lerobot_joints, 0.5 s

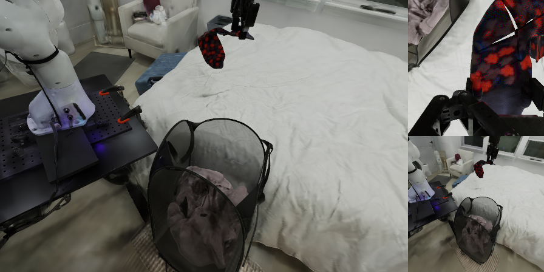R joints -37 7 6 -103 0 110 -7, 512 -305 489, 0 0 -100, 41 91 0, 68. Camera -7 -753 722, 47 49 -73, 78 -62 8
{"j1.pos": -36.6, "j2.pos": 6.8, "j3.pos": 5.9, "j4.pos": -103.1, "j5.pos": -0.4, "j6.pos": 109.6, "j7.pos": -7.3, "grip.pos": 78}

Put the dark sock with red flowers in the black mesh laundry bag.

{"j1.pos": -42.0, "j2.pos": 5.7, "j3.pos": 2.9, "j4.pos": -103.7, "j5.pos": -0.2, "j6.pos": 109.0, "j7.pos": -33.2, "grip.pos": 31}
